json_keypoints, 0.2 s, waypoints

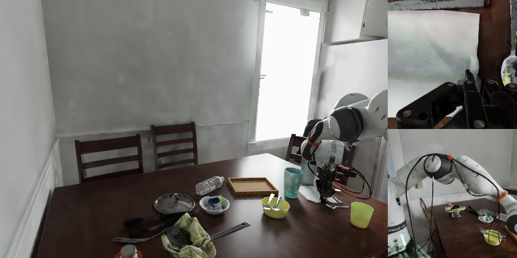R 653 316 6, -1 0 -100, -77 -63 1, 9. Camera -562 178 581, 77 61 -22, 62 -78 2
{"arm": {"points": [654.1, 315.9, 126.3, 664.3, 324.8, 6.2, 642.1, 306.7, 6.4]}}

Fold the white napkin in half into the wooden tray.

{"arm": {"points": [653.3, 314.7, 124.9, 660.5, 320.7, 4.9, 644.9, 308.0, 5.0]}}
